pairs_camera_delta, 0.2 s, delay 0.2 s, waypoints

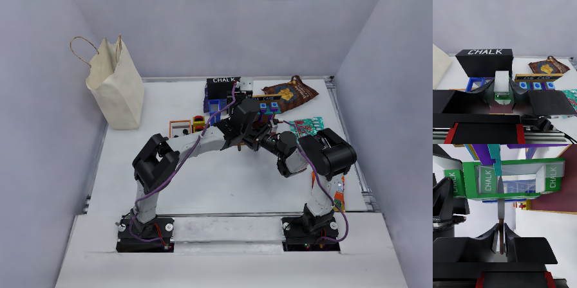R 97 -41 956, -77 -53 34, 1 53 85, 12. L 76 -174 910, -6 -80 60, 100 -6 3, 32. Camera 954, 0 -49 -87

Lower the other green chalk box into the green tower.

R: position x=+0 y=+0 z=+0 rotation rx=+0.1 ry=-0.2 rz=-0.2 grip=-12 | L: position x=+0 y=+4 z=+3 rotation rx=-0.5 ry=-0.1 rz=-0.3 grip=-13
